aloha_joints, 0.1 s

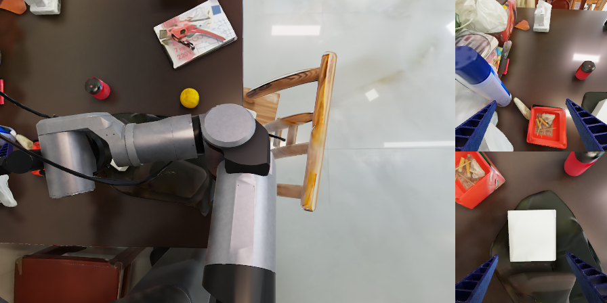R joints -66 -34 61 -105 -55 86 -45, 359 -12 97, 23 17 -96, 58 -81 -1, 102. L joints -8 10 7 -138 15 84 93, 436 218 199, 80 -13 -59, -17 -99 -1, 103. Camera 187 -287 816, 9 0 -100, -33 -95 -3
[-0.138, 0.172, 0.118, -2.406, 0.268, 1.464, 1.615, 1.00, -1.159, -0.587, 1.072, -1.840, -0.958, 1.498, -0.784, 0.99]

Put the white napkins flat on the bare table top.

[-0.138, 0.172, 0.118, -2.406, 0.268, 1.464, 1.615, 1.00, -1.153, -0.587, 1.074, -1.837, -0.954, 1.495, -0.784, 1.00]
